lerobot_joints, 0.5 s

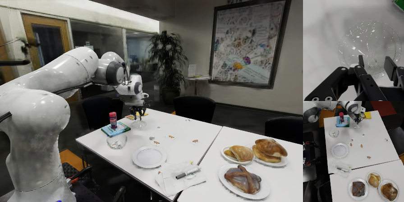R joints 15 65 8 -59 -8 125 2, 732 257 56, 1 -1 -100, -32 95 -1, 40. Camera -99 -463 534, 78 55 -29, 57 -82 -3
{"j1.pos": 14.8, "j2.pos": 64.8, "j3.pos": 7.5, "j4.pos": -59.5, "j5.pos": -7.6, "j6.pos": 124.6, "j7.pos": 2.0, "grip.pos": 46}

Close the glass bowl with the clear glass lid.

{"j1.pos": 14.8, "j2.pos": 64.8, "j3.pos": 7.5, "j4.pos": -59.2, "j5.pos": -7.7, "j6.pos": 124.6, "j7.pos": 2.0, "grip.pos": 0}
